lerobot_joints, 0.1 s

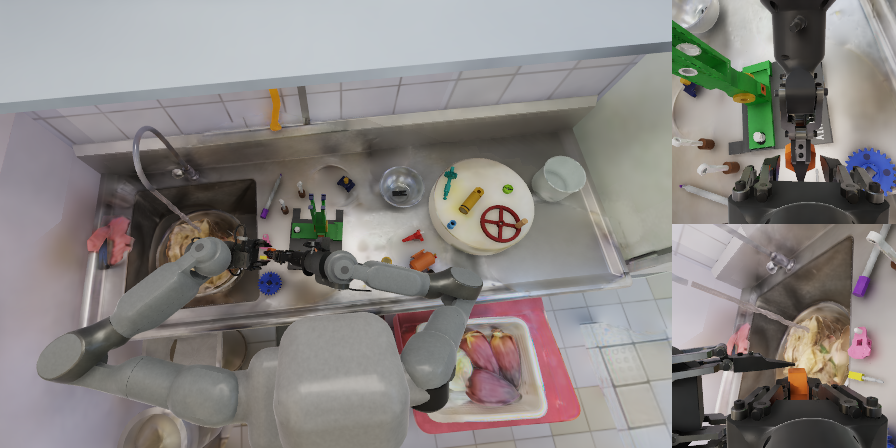R joints -21 55 -36 121 123 -6 43, 391 168 184, 36 78 -51, 15 -59 -79, 18. L joints -22 -17 56 -126 -13 32 58, 382 161 204, 24 -37 -90, -92 22 -34, 47. Camera 75 -44 1285, 34 -2 -94, -10 -100 -2
{"right_j1.pos": -21.4, "right_j2.pos": 54.5, "right_j3.pos": -36.1, "right_j4.pos": 120.8, "right_j5.pos": 122.8, "right_j6.pos": -5.8, "right_j7.pos": 42.8, "right_grip.pos": 20, "left_j1.pos": -21.7, "left_j2.pos": -16.8, "left_j3.pos": 56.2, "left_j4.pos": -126.5, "left_j5.pos": -13.0, "left_j6.pos": 31.5, "left_j7.pos": 58.0, "left_grip.pos": 52}

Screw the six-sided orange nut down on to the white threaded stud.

{"right_j1.pos": -21.4, "right_j2.pos": 54.5, "right_j3.pos": -36.1, "right_j4.pos": 120.8, "right_j5.pos": 122.8, "right_j6.pos": -5.8, "right_j7.pos": 42.8, "right_grip.pos": 0, "left_j1.pos": -21.2, "left_j2.pos": -17.3, "left_j3.pos": 56.5, "left_j4.pos": -126.3, "left_j5.pos": -12.6, "left_j6.pos": 31.8, "left_j7.pos": 57.3, "left_grip.pos": 52}
